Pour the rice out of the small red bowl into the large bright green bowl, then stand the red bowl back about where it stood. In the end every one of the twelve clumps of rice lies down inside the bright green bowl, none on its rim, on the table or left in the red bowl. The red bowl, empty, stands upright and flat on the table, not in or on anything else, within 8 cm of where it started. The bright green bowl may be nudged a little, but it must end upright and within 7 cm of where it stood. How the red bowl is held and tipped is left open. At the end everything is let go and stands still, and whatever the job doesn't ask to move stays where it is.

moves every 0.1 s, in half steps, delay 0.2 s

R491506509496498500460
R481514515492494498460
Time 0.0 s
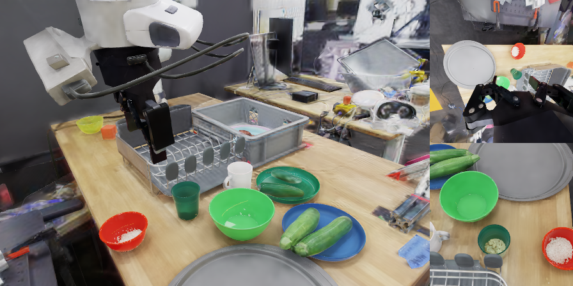C525 R470547350494596526444475579083e366440306

R464528531485490499460
R449538541477486497460
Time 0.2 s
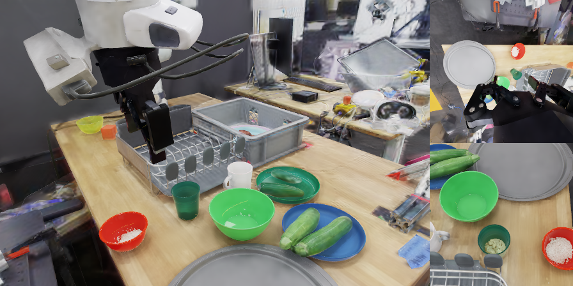C525 R470547350493596526444475579076e365440306

R447540545476486494468
R444542550474486493476
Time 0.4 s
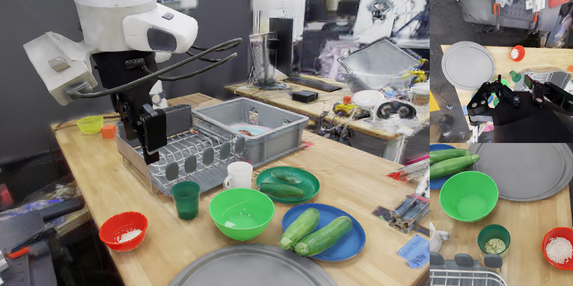C525 R466550353491597520440478577054e365440307

R443542549474486493485
R441544548474486493494
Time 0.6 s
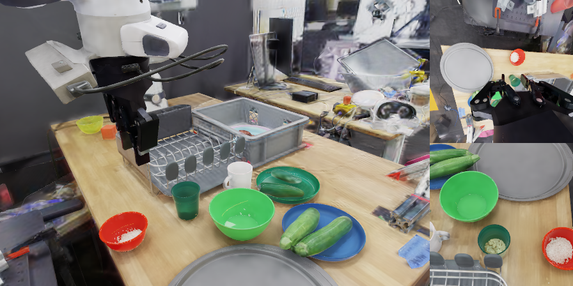C525 R462553356491598515437483576041e365440308

R460532533481490492500
R463534532481490492500
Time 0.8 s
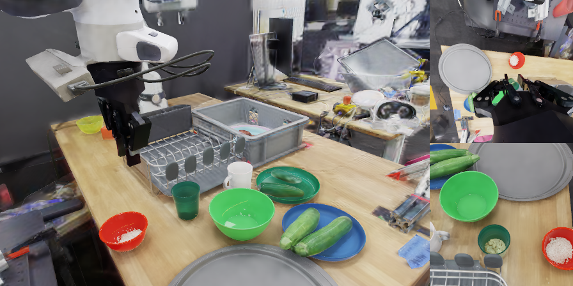C525 R456557361491599506433489573030e365440309

R460540533479488493500
R453548543474486493500
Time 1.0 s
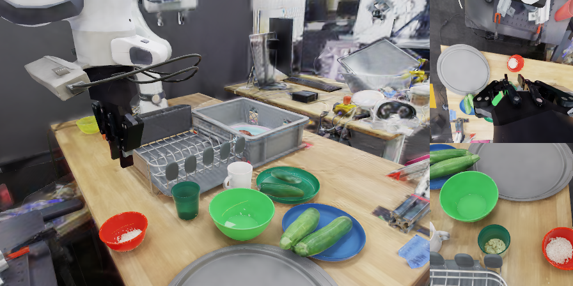C525 R453559363492600503431492572031e365439310

R466540534480490494500
R465544536480490494500
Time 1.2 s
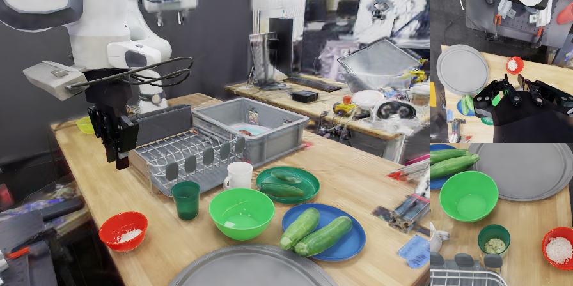C525 R450562365492600497428496569031e365439311

R463548535479488493500
R456556540476486494500
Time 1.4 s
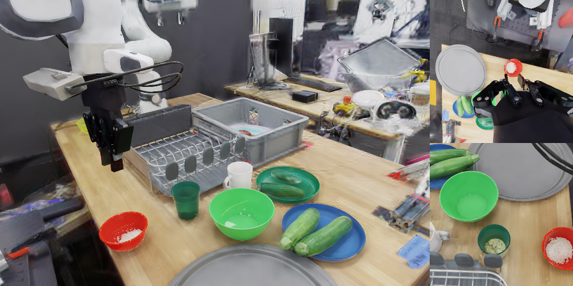C525 R445566369493599490425501566031e367439314

R469544533480490494500
R468550535480488494500
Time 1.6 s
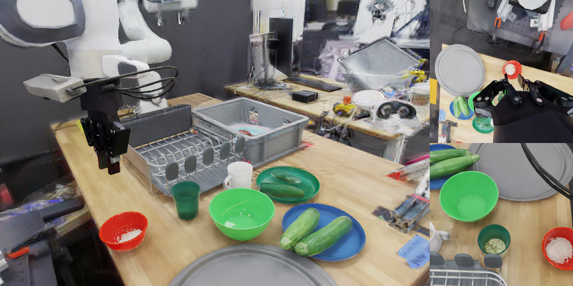C525 R443568371494599486423505564031e368438316

R468556535478488495500
R462564541476486494500
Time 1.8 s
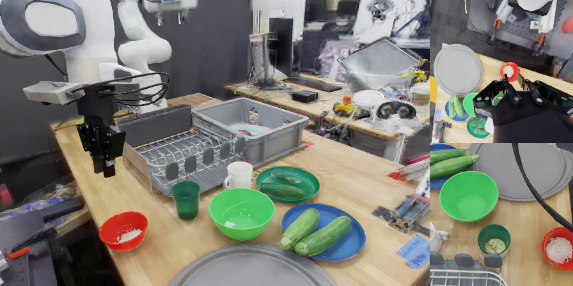C525 R439572373496598480421509560031e370438319

R475548534482490495500
R477556535480488494500
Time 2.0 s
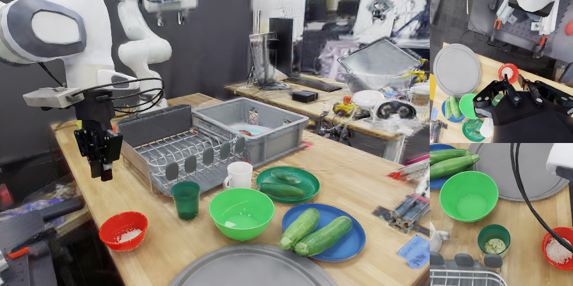C525 R436575375497597475419512557031e373438323

R481562533478488495500
R480570534478486495500
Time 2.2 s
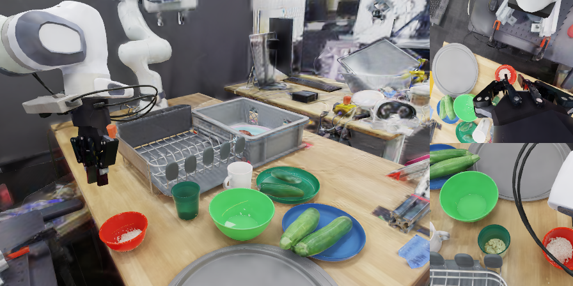C525 R432580377499595470417516553031e376438327

R482560534481490497500
R493558526484492496500
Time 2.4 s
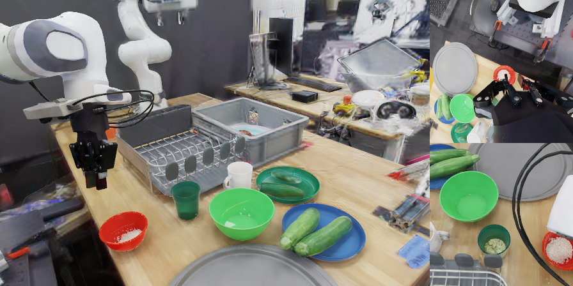C525 R430584378501594465415520549031e379438332

R501552519486492497500
R507548513488494496500
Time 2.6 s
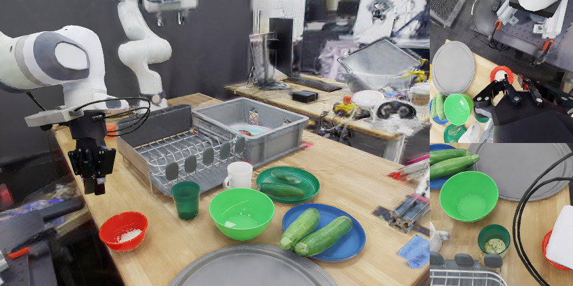C525 R428589380503591459413523544031e384440338

R507544513488494496500
R505538512491496495500
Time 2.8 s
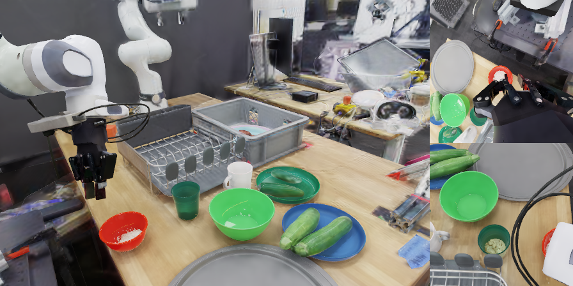C525 R427593380504590456412524541031e388441342

R504530514493496496500
R504526514494496495500
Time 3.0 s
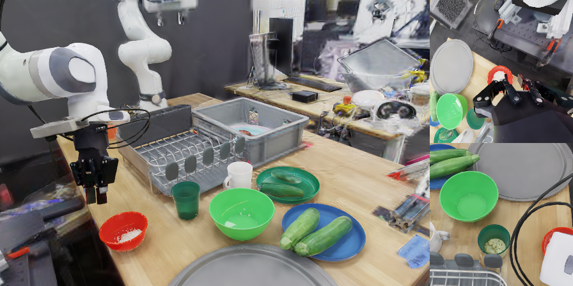C525 R427595380505588453411525539031e390442345

R505522512496496495500
R505522512496498495500
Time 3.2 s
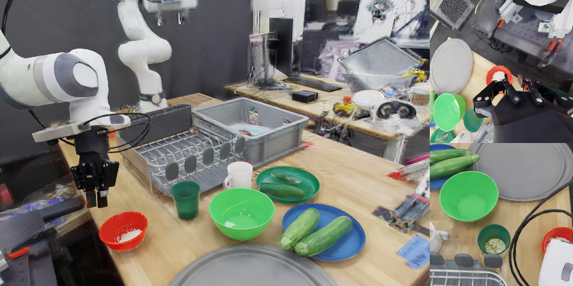C525 R427597380506588452411526537031e392443348

R506520510496498495500
R506516510
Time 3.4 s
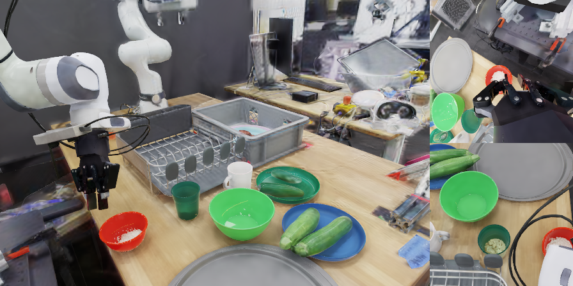C525 R427599380506587451411527536031e393444349

R506510510
R505506512
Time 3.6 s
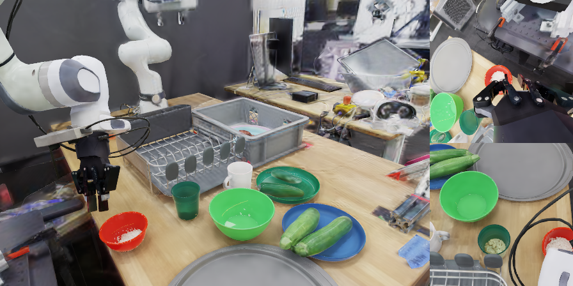C525 R427600380507586450410527535031e394445350

R508502511
R508500511
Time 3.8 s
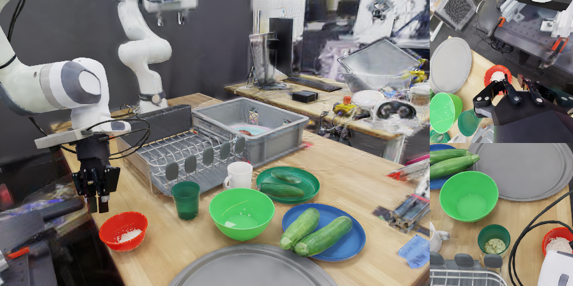C525 R427601380507586450410527535031e394445351

R508500511
R505500507
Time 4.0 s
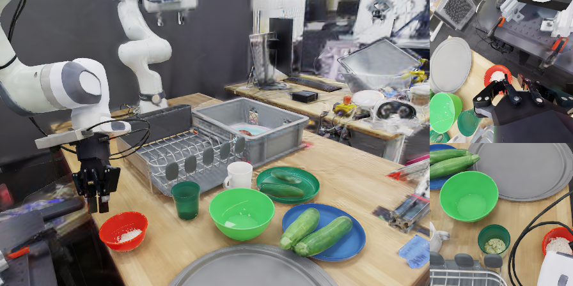C525 R427601380507586450410527535031e395445351

R502502505
hold
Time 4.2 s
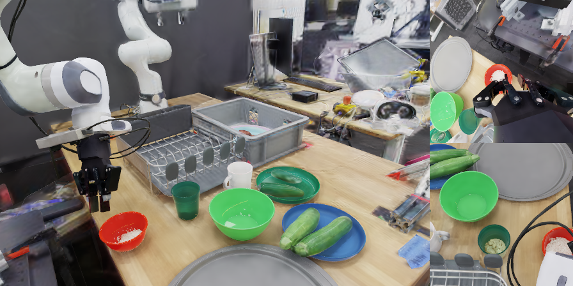C525 R428601381508586450411529535031e395445352

hold
hold
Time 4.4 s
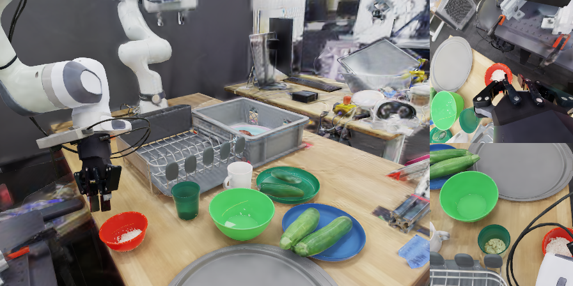C525 R428601381508586450411529535031e395445352

hold
hold
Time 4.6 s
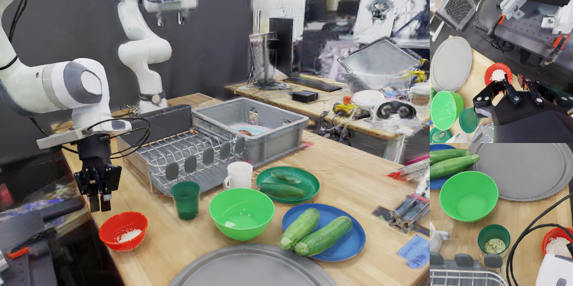C525 R428601381508586450411529535031e395445352

hold
R504518497
R506534497
R506544497
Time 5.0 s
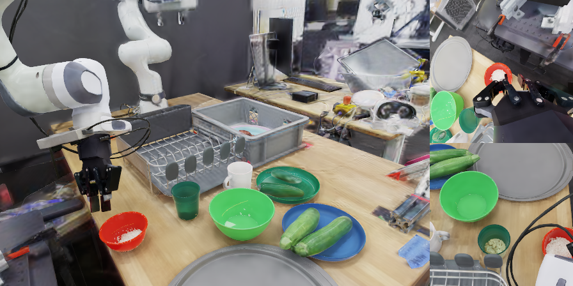C525 R428601381508586450411529535031e395446352

R506546497
R507544495
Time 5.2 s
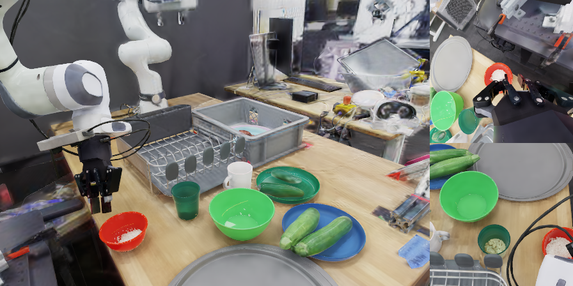C525 R428603381509586449411530534031e397447354

R509536496
R508530497
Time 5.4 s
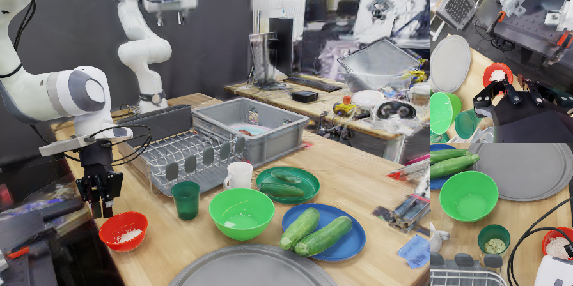C525 R428606380509586449411530534031e398448355

R506526497
R505522498
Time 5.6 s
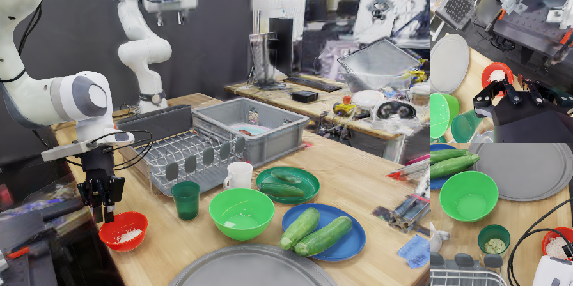C525 R429609379509586449411530534031e400449357

R506522497
R505520498
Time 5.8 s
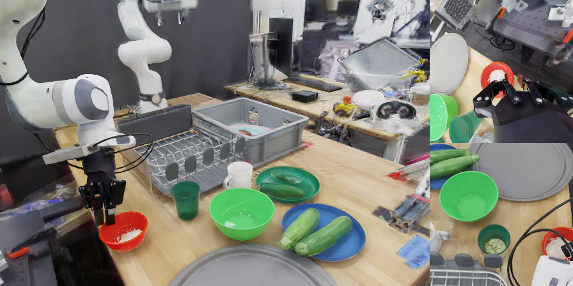C525 R429610379509586449411530535031e401450358

R504514500
R502510501
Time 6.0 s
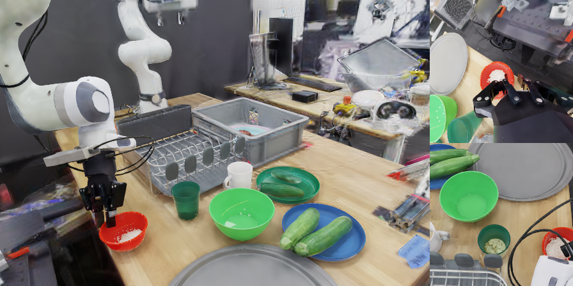C525 R430612379509586449411530535031e402451359

R502506501
R502504501
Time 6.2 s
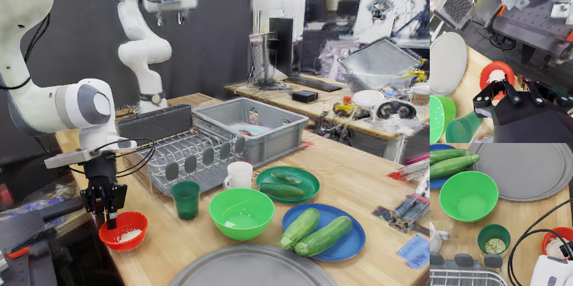C525 R430612379508585449411530535031e403451359

R502504501
R502504501
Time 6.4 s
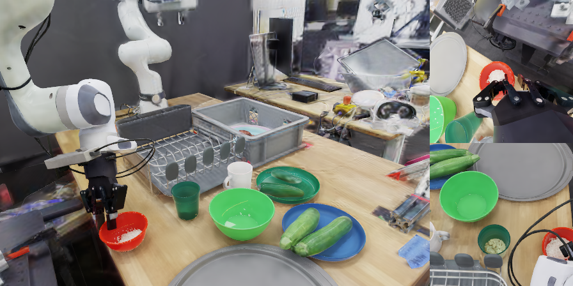C525 R430612379508585449411529535031e403452360

hold
hold
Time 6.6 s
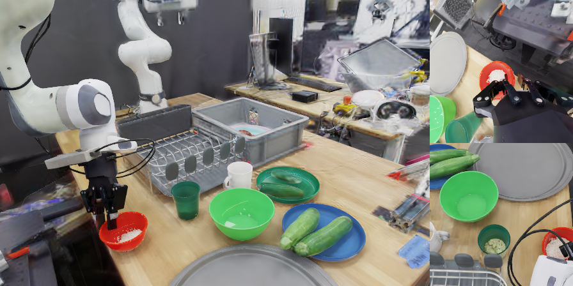C525 R430613379508586449411529535031e403452360

hold
hold
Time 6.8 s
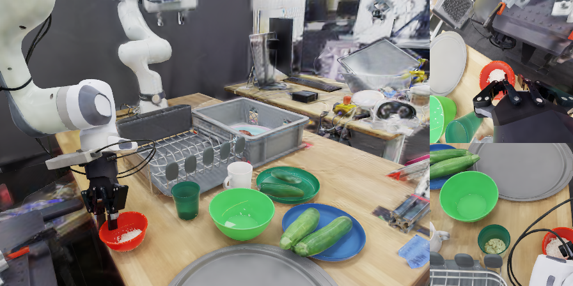C525 R430613379508586450411529535031e403452360

hold
R498498499500500500470
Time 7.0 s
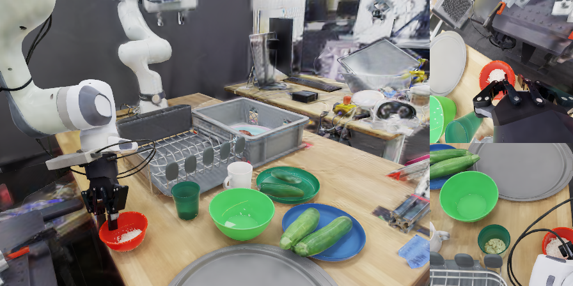C525 R430613379508586450411529535031e403452360

R498498499500500500470
R498498499500500500473
